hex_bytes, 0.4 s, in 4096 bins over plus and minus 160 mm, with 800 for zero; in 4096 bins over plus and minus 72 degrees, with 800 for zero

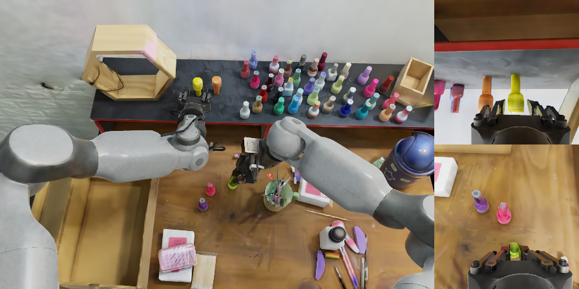R 48 1024 384, -39 92 -1, -5 -1 100, 16. L -59 871 626, 5 40 91, -100 0 6, 42. Camera 1076, 0 90 44, 100 0 0

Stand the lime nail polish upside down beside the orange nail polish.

8098017F17FE801804FFF7C07FF6EA800800800879
